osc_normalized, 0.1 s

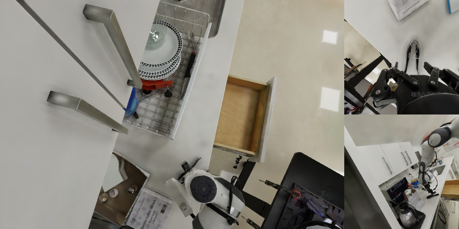R 566 46 38, -2 1 -100, 90 -43 -2, 87. Camera 688 9 938, 10 -18 -98, -87 -50 0

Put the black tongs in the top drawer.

[0.003, 0.001, 0.000, 0.000, 0.000, 0.000, -0.99]
